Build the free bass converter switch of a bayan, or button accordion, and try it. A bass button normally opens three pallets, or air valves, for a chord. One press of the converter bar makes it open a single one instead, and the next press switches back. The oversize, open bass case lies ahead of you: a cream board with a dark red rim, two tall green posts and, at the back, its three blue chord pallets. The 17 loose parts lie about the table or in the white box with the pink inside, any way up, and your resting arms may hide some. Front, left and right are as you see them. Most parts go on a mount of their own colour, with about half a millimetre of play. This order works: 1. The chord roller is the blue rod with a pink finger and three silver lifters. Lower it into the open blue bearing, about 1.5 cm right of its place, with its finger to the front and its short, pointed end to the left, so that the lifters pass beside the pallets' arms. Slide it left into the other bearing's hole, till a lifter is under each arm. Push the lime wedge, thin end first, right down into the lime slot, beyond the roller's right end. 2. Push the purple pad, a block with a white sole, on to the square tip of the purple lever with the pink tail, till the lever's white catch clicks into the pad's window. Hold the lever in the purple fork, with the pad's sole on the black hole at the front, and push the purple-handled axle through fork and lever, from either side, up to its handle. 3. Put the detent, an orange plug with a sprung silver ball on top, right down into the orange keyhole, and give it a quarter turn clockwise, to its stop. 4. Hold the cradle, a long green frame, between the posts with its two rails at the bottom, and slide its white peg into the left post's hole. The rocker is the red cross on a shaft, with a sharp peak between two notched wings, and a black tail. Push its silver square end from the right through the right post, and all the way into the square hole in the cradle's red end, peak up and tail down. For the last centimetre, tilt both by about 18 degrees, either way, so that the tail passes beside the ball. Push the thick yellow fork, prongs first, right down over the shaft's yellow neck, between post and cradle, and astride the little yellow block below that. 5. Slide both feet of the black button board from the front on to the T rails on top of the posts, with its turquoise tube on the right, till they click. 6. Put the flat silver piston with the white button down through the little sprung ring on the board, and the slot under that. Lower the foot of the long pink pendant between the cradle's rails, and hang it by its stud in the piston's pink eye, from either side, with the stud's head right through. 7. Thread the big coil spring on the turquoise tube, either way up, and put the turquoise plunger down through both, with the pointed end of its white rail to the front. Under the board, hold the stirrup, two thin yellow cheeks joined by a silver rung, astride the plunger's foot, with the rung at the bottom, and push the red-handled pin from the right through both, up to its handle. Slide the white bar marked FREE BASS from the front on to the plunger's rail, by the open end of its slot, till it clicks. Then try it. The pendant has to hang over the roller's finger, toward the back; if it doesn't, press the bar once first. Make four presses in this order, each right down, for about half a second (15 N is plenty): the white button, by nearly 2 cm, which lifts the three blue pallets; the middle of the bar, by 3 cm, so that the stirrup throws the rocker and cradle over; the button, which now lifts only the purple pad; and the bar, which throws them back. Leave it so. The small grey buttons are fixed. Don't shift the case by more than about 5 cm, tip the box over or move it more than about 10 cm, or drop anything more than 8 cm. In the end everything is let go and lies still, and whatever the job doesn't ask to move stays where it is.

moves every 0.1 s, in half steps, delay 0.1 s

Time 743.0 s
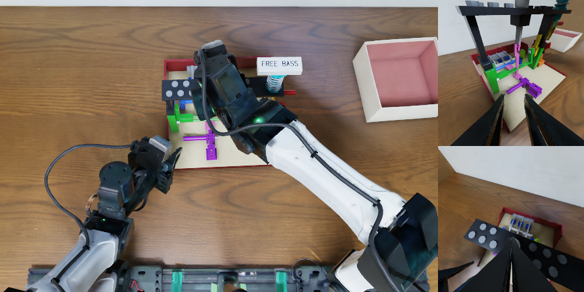C572 R495666344467561572592503539000 L476696313551535579584498447031

R506522499495502495500
R506522499495500495500
R506522499495500495500
R506522499495500495500
R506522499495502495500
R506520499495502495500
R506520499495502495500
R504520499495500495500
R504520499495500495500
R506520499495500495500
R506506501495500495500
R504490501493500494500
R503476503493500494500
